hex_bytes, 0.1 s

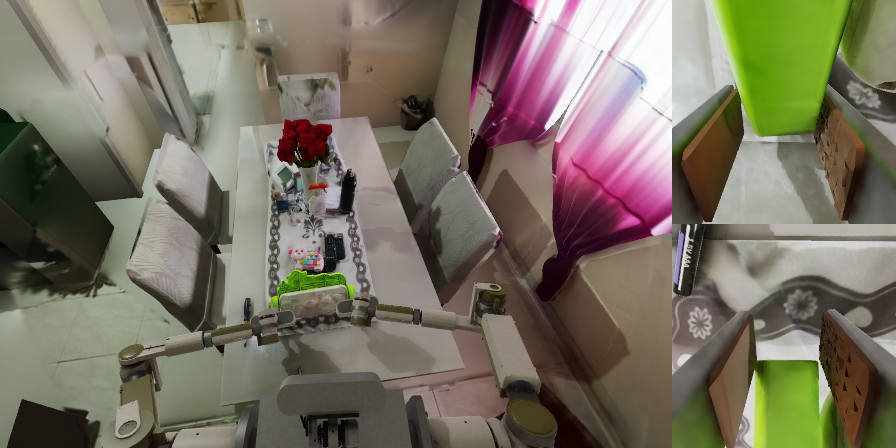R 71 1249 576, -4 96 27, -99 1 -16, 31. L -229 1250 525, -5 96 28, 99 0 17, 34. Camera 1302, 0 77 64, 100 0 0

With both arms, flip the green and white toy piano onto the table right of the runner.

8038028138007E67EFF228067FF819800800800F2C
